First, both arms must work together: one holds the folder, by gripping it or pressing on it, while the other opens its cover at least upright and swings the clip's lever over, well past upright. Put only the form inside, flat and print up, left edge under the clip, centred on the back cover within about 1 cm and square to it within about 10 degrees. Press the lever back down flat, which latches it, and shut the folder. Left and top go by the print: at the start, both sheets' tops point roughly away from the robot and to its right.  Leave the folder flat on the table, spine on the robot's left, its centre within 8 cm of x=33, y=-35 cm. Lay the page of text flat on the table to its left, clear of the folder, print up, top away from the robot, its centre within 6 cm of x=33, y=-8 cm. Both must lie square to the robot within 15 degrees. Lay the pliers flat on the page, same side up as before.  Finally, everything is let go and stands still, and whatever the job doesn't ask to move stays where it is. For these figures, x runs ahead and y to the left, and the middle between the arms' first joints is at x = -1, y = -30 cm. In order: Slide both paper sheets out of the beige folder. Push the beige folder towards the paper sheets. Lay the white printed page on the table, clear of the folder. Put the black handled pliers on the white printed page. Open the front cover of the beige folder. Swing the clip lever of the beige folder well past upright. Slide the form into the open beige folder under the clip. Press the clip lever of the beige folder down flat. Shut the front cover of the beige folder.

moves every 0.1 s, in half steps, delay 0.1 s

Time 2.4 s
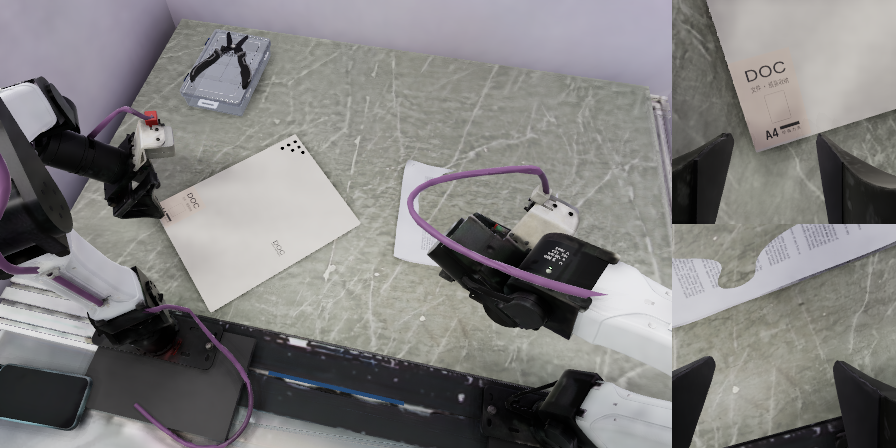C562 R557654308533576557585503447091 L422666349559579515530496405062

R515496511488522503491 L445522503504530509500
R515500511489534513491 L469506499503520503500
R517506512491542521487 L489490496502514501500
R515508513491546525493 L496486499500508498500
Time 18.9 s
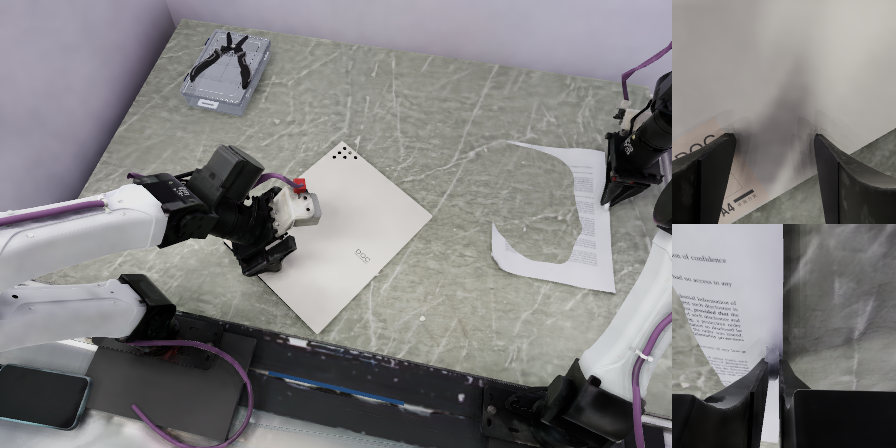C562 R627679357500600505598501478016 L474673327555582516527500404060

L432464518500518500500
L435470528503522497500
R503476503 L433478522505534495500
R503454503 L437482519504544493500
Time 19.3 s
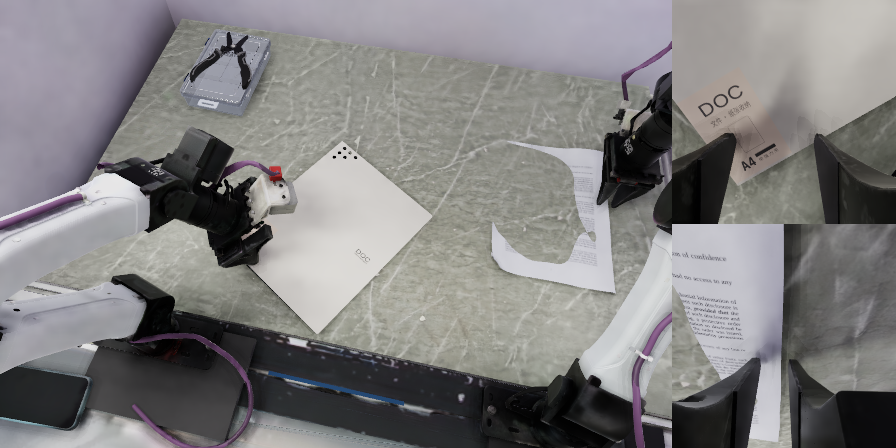C562 R627679357500600505598501478024 L463671330552584513528498404060

R503440503 L434484524506544492500
R500434498 L453492517508538492500
R496434493 L475496508510532491500
R496436491 L489500505510524491500
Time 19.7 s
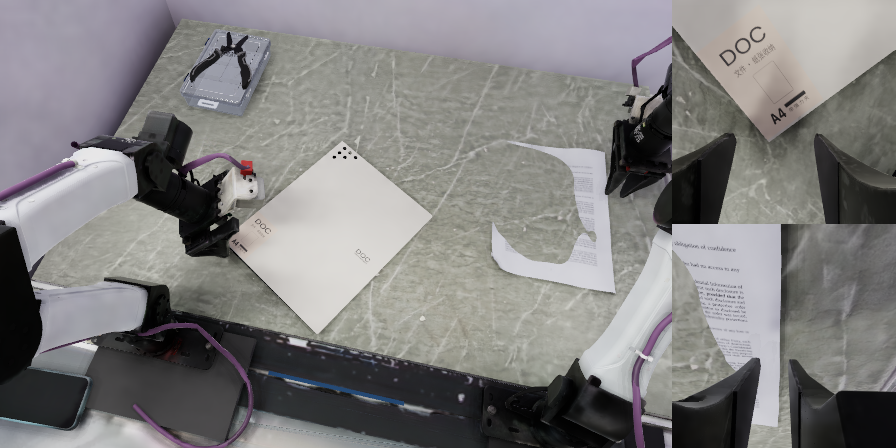C562 R628671358501600506598500478024 L452671333553584506517496402060

R496448491 L496498507508516492500
R496466491 L503506505506506492500
R494482491 L510510500506500492500
R496492493 L514514499506494492500
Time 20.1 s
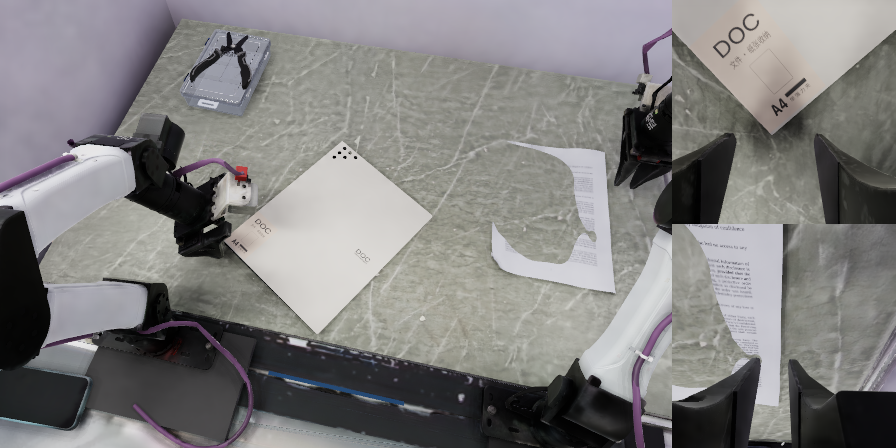C562 R628665358501600506598501478024 L451672333554584504511497401060

R497492497 L516516496504492493500
R500492498 L518510498504490493500
R500492500 L521506501504488493500
R500494502 L521506501505486495500
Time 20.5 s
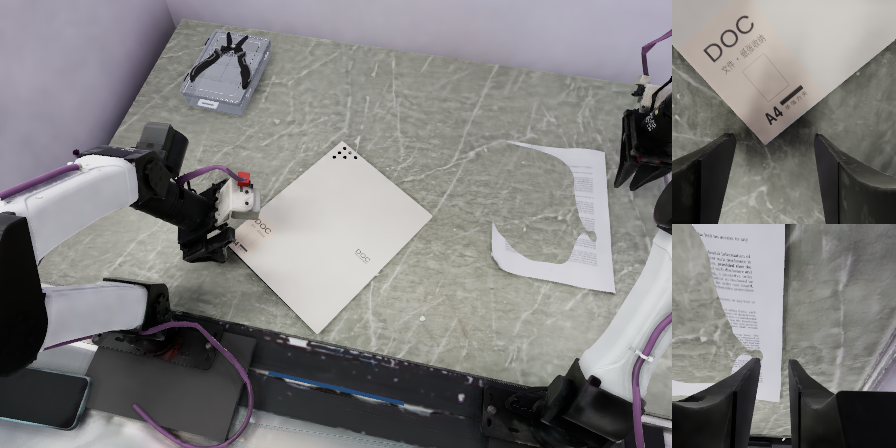C562 R627664357500600505598501478024 L452675332555583506514497401060

R500494502 L516506500505488495500
R500496502 L511502504505490497500
L503502505505492497500
L502500508504494499500
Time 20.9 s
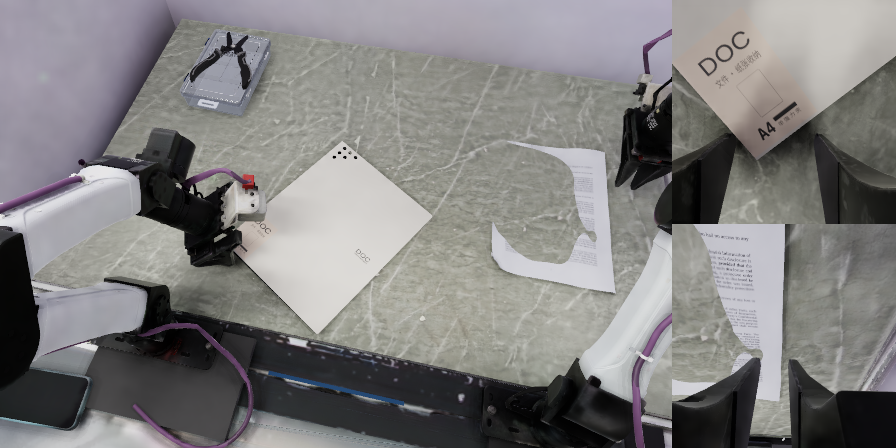C562 R627664357500600505598501478024 L454676331556582508518497402060

L499500504
L499500504
hold
hold
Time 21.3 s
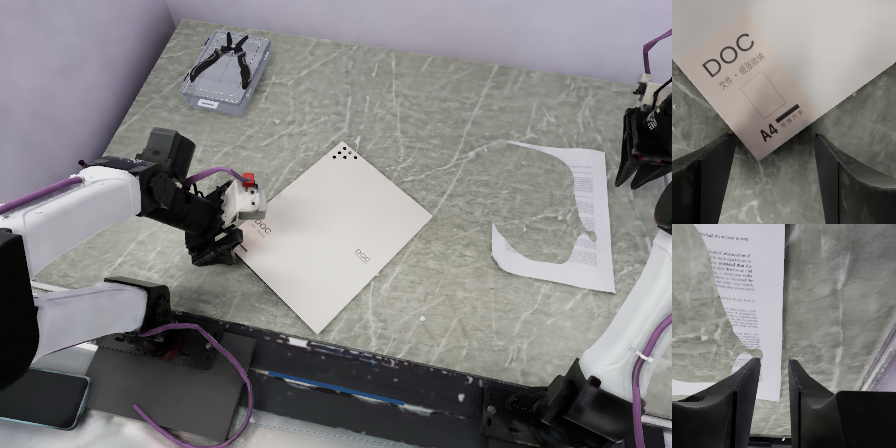C562 R627664357500600505598501478024 L454676332556582509519497402060

hold
hold
hold
hold
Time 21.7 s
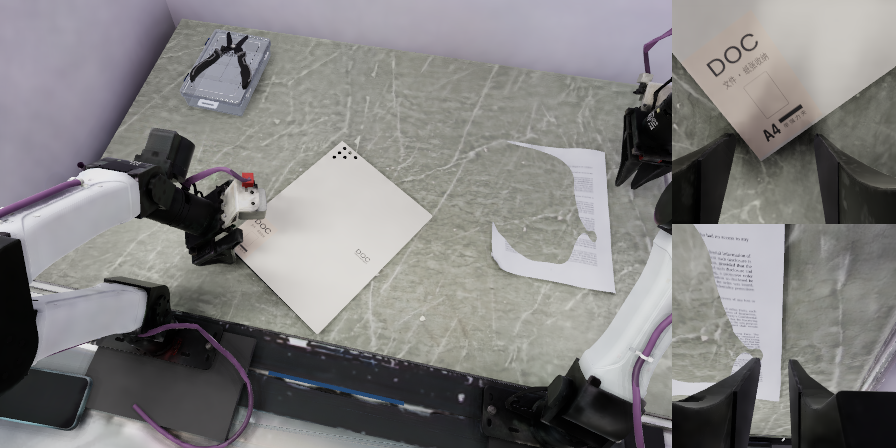C562 R627664357500600505598501478024 L454676332556582511520499402060

hold
L518502496500496500500
L535502494500494500500
L550500486500488500500
L552498486500478498500
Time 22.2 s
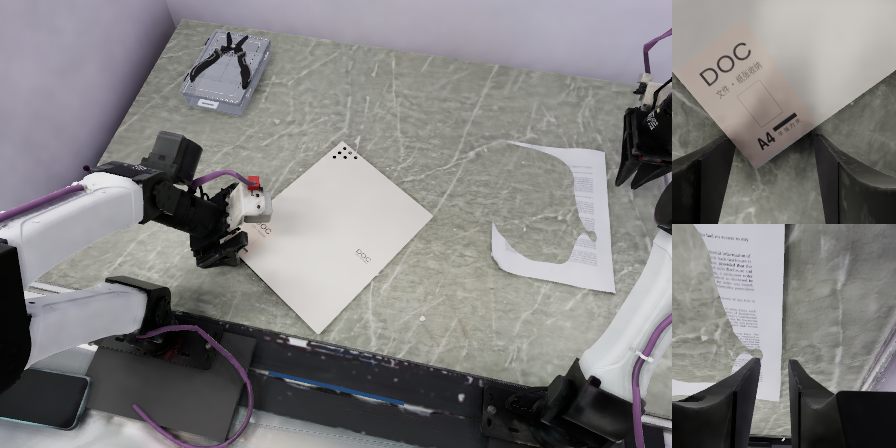C562 R627664357500600505598501478024 L457676331555583510519500402060

L551498482500470498500
L551500482497466497500
L552498486497464497500
L551498490497462497500
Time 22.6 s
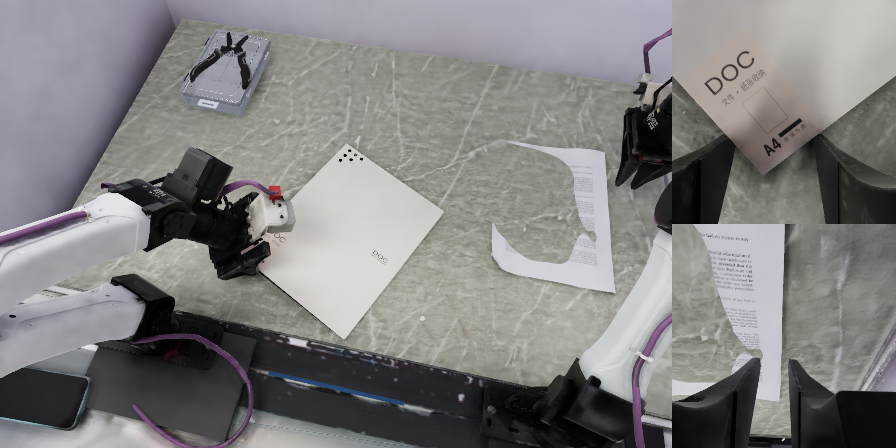C562 R627664357500600505598501478024 L465676327554583515526501403060

L554496493500462498500
L557494497501462496500
L558494501503460495500
L559494505503460495500
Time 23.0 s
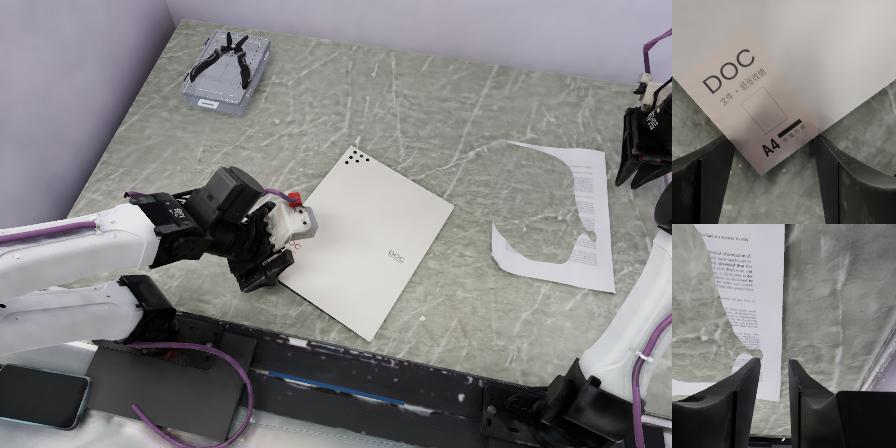C562 R627664357500600505598501478024 L473677322550584520538500408060

L546490512505468495500
L500500500500500500500
L500500500500500500500
L496500499
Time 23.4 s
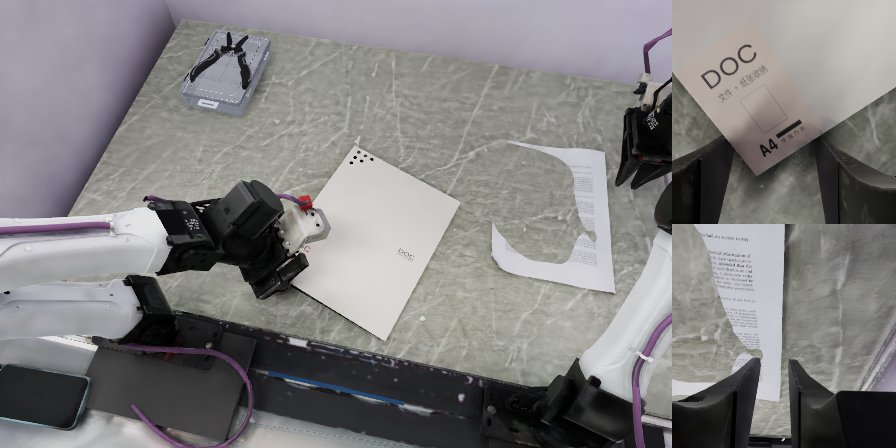C562 R627664357500600505598501478024 L476678321548584523544500410060

hold
hold
hold
L502496501
L505492503501504498500
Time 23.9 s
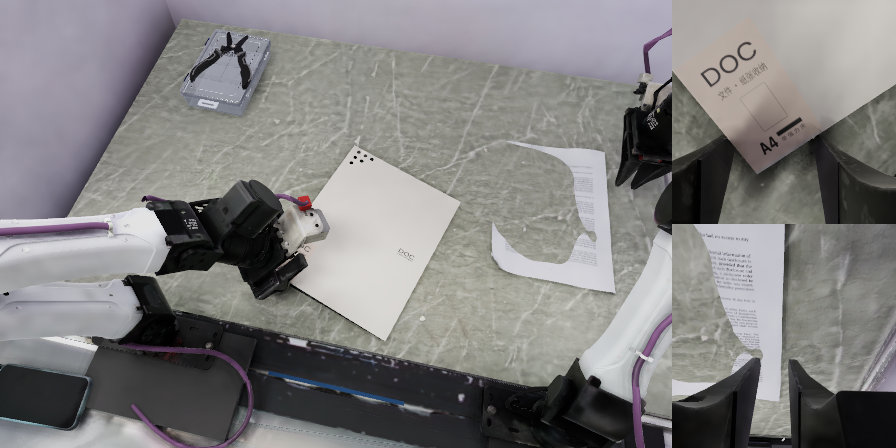C562 R627664357500600505598501478024 L476678320548584523543500410060

L510488506
L512484509503502495500
L512484509
L512484509
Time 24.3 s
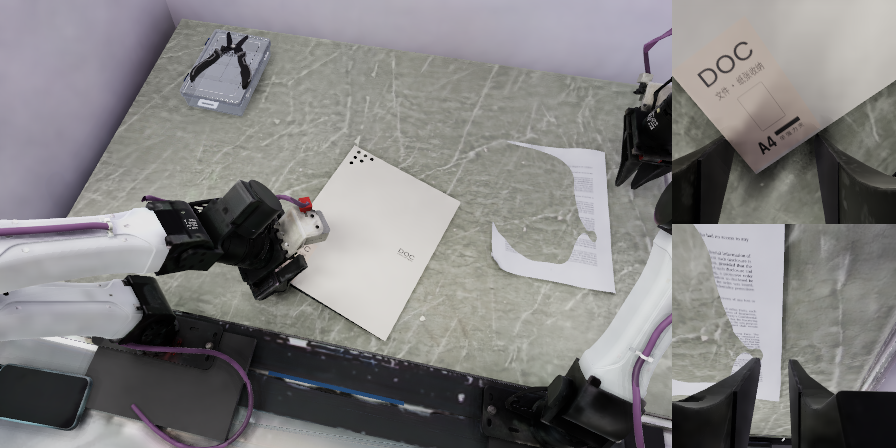C562 R627664357500600505598501478024 L476678320549584522542500409060

L511484510
L511484510
L511484510
L511484510
L511486510
L511486510
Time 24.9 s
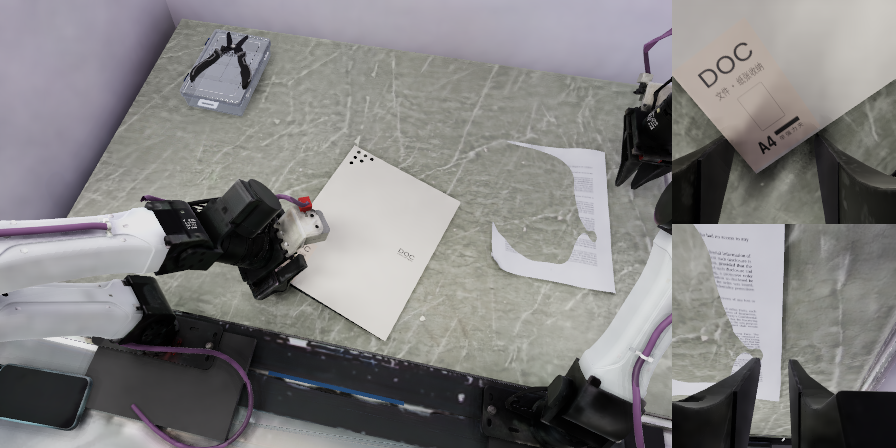C562 R627664357500600505598501478024 L476677320549584522541500409060

L508490506
L505496505
L505496503
L505498503
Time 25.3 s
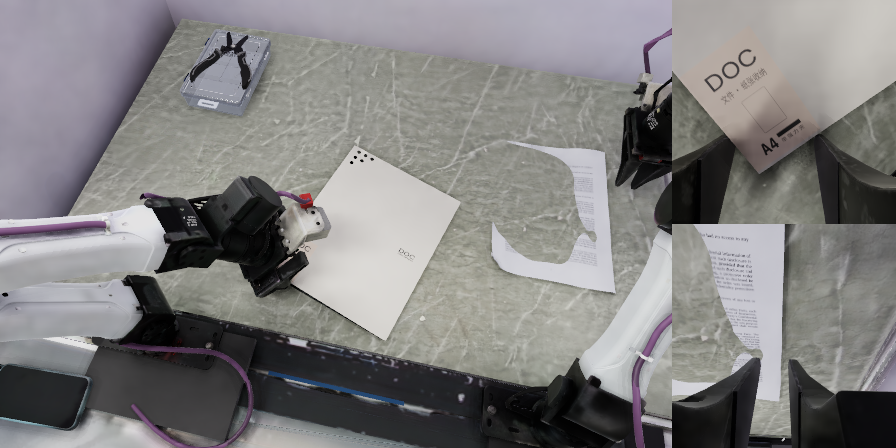C562 R627663357500600505598501478024 L477676321550584523541500409060

L505498503
L503498503
L503498503
L503498503
L503498503
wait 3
L516500498500488500500
L532500495501478498500
L546500493501470498500
L552498492501464496500
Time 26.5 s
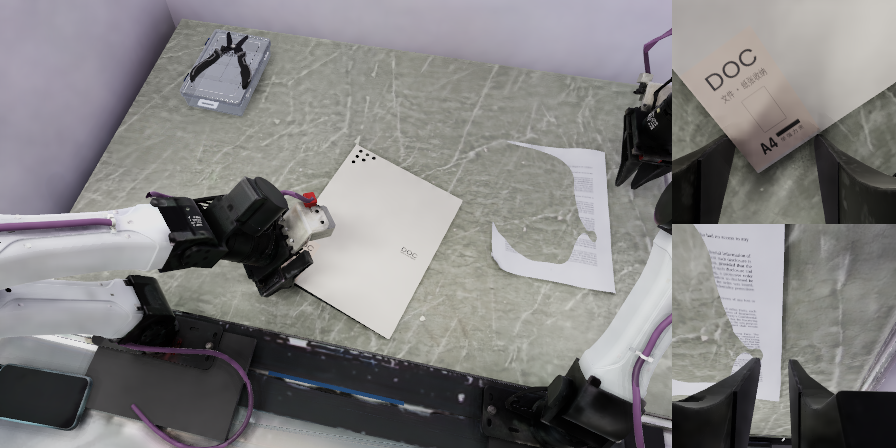C562 R627663357500600505598501478024 L479676321549584524544501410060

L551498496501458496500
L551498498501456496500
L535498502501466496500
L530498503501468496500
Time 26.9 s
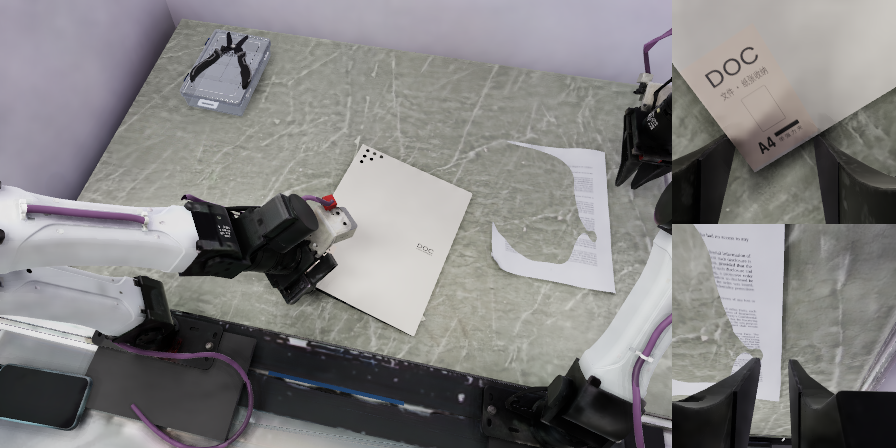C562 R627663357500600505598501478024 L488676319545584531556501417061

L526498504501470498500
L525500502504472499500
L519498504504478499500
L513500503504480499500
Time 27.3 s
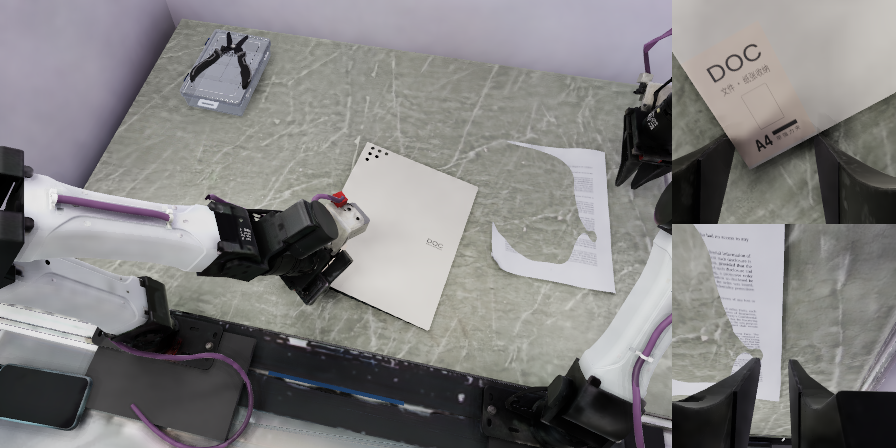C562 R627663357500600505598501478024 L492676319543583535563500423061

L509502502502480500500
L513502501502480501500
L515502501504480501500
L513502501504482501500
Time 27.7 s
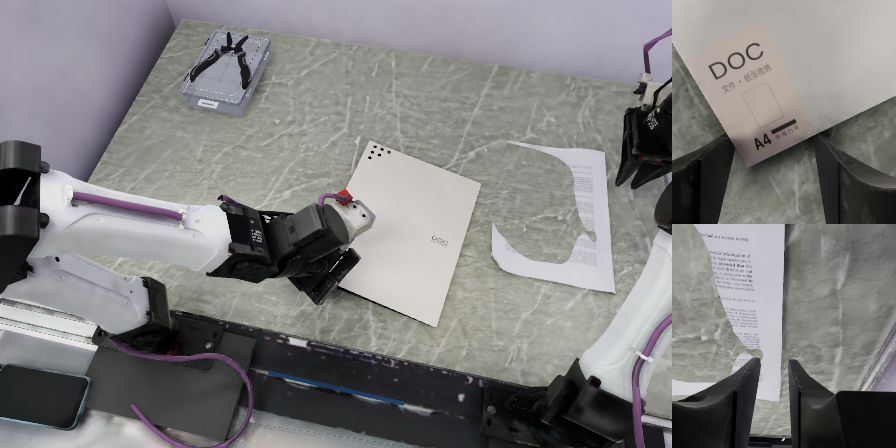C562 R627663357500600505598501478024 L494676319541583537567499426061

L506504501502484501500
L499504502502488501500
L494504501502490501500
L492504500503492503500
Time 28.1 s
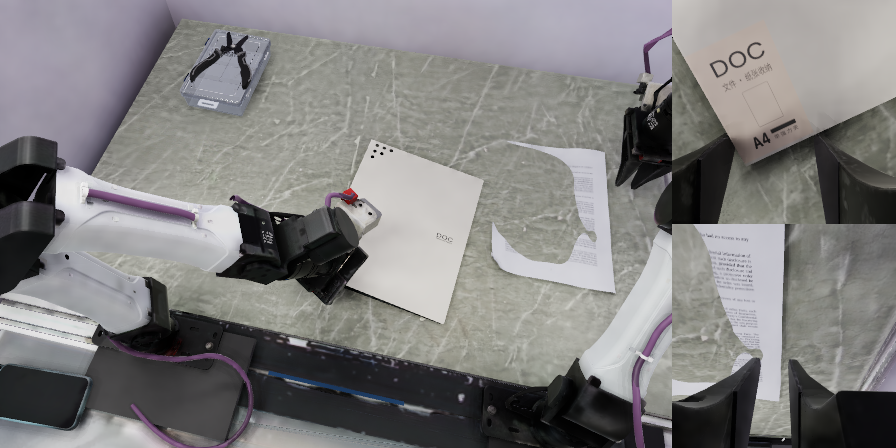C562 R627663357500600505598501478024 L497676319540583539570499429061

L492504500503492503500
L492504500503492503500
L492504502503494503500
L492504502
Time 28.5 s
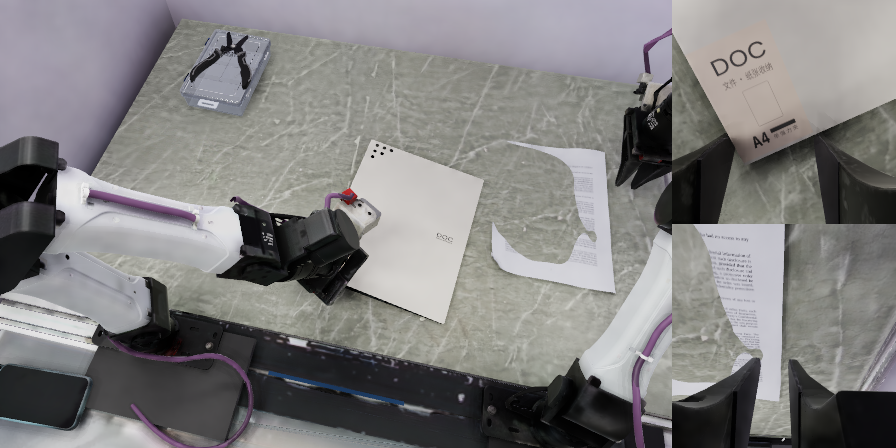C562 R627663357500600505598501478024 L497676319540583540572499431061

L492504502
L492504502
L492502502
L492502502
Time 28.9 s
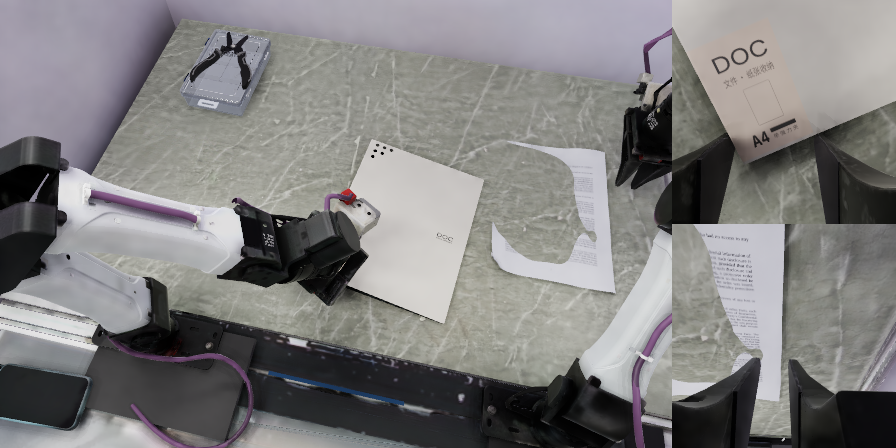C562 R627663357500600505598501478024 L497676319539582541573500431061

L494502499
L496502499
L498502499
hold
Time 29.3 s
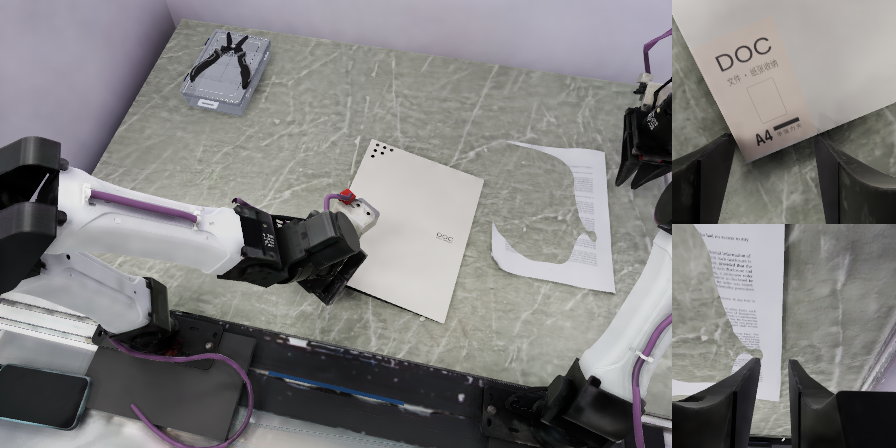C562 R627663357500600505598501478024 L496676319538583542573501432061

hold
hold
L507502496500498500519
L518502496500496500519
L526500498500490500523
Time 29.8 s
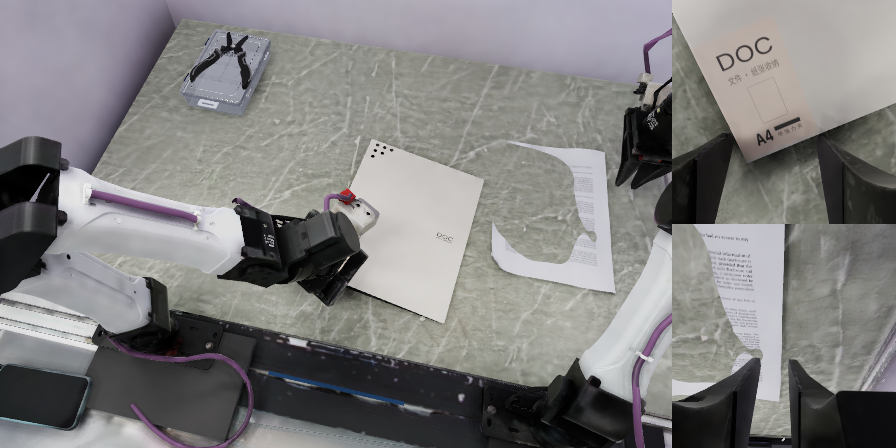C562 R627663357500600505598501478024 L496676319537583542573502432071

L534496498500486498510
L537496501499482496507
L535496502499480496500
L523498503499482496500
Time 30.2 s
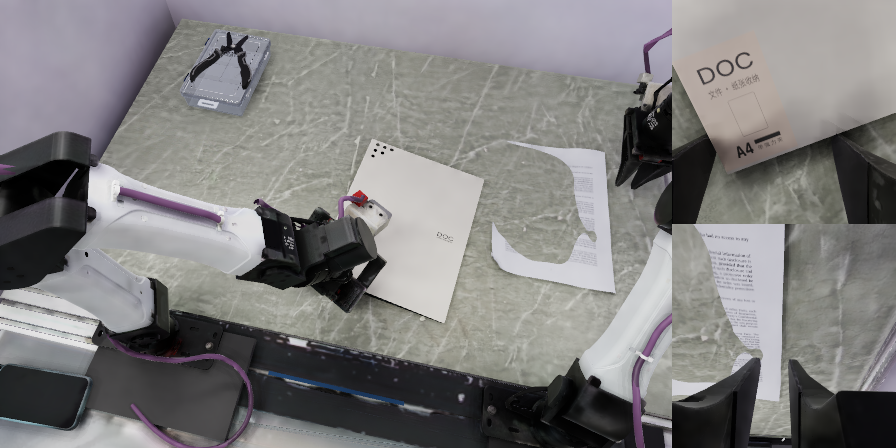C562 R627663357500600505598501478024 L501677319534583544576503435087

L524496505499482496500
L524496505499484496500
L526496506499484496500
L526496506501486494500
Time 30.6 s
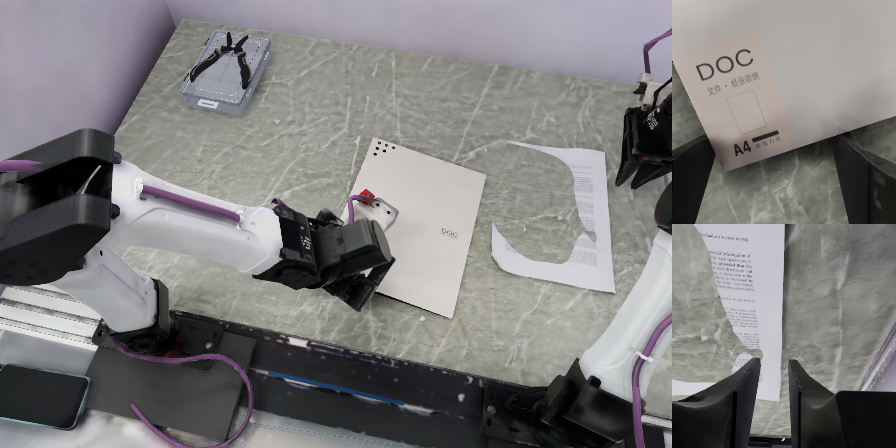C562 R627663357500600505598501478024 L504677319531584545580503440088

L524496507501486494500
L524494507501486494500
L524494507501488496500
L520496506501490496500
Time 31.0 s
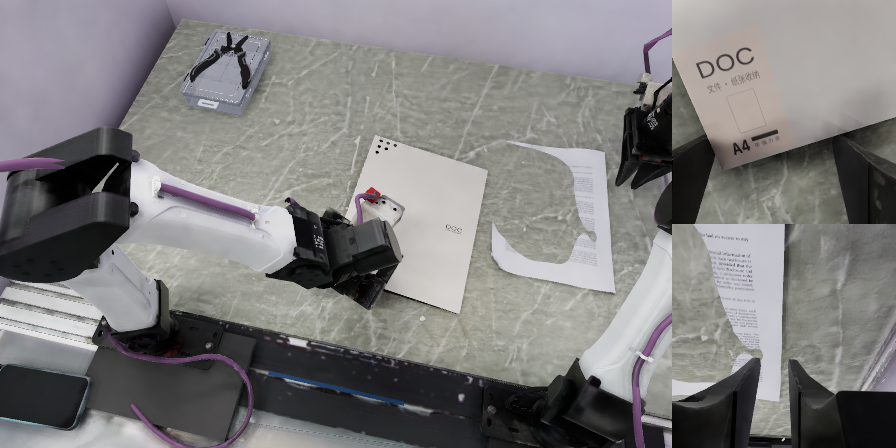C562 R627663357500600505598501478024 L507677320529584547583503444088

L513496503501492496500
L507496503501494496500
L507496503501494496500
L507496503501496496500
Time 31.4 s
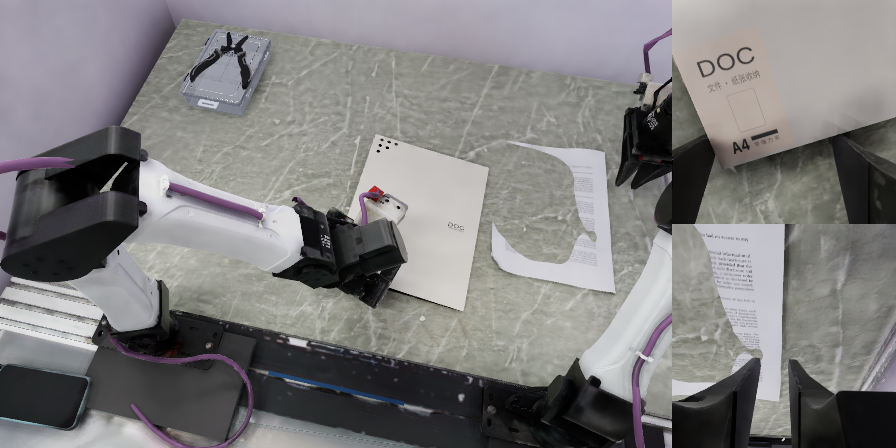C562 R627663357500600505598501478024 L507677320528583547583503445088

L507496503501496496500
L507496503
L507496503
L505498503
